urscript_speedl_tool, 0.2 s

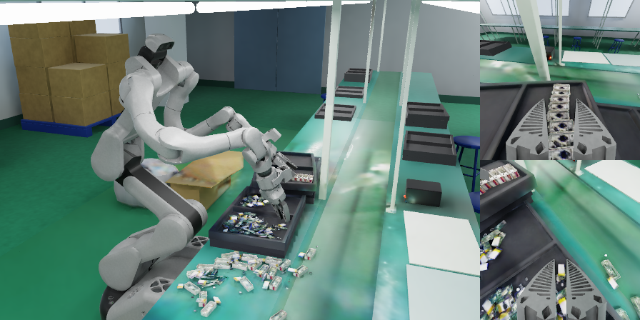R 174 806 1546, 34 91 25, 58 0 -81, 25. L 244 733 1868, 77 62 -16, -20 -1 -98, 73. Base. Camera 886, 0 34 94, 100 0 0

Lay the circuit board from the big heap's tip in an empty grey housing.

speedl(in_tool([0.004, 0.007, -0.004, -0.01, 0.01, 0.00]), a=5) # right
rq_move(204) # right
speedl(in_tool([0.001, -0.003, 0.000, 0.01, 0.00, 0.00]), a=5) # left
rq_move(101) # left
set_base([0.000, 0.000, 0.00])
